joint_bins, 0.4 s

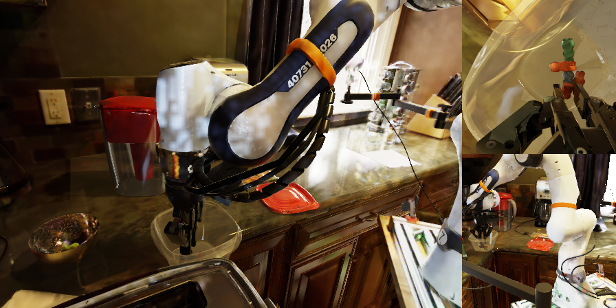R joints 16 19 6 -117 -5 137 20, 554 225 38, 0 -1 -100, -8 100 -1, 21. Camera 345 594 409, 30 -88 -38, -94 -34 4

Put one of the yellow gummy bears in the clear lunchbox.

127 112 129 133 132 107 126 60
